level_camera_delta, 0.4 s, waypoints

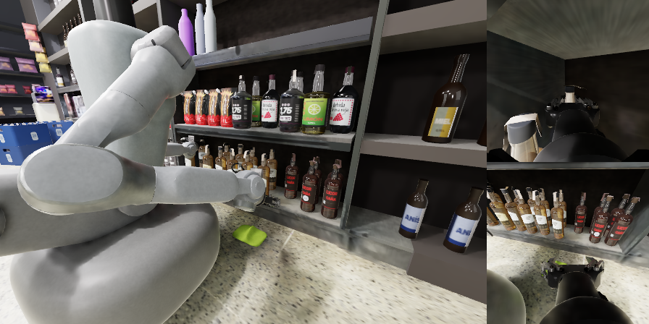R 89 390 688, 27 59 76, 95 -3 -32, 97. L -329 268 1464, 10 1 100, 100 -1 -10, 29. Camera 517, 0 29 96, 100 0 0

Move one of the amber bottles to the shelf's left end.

L501506517499497501471
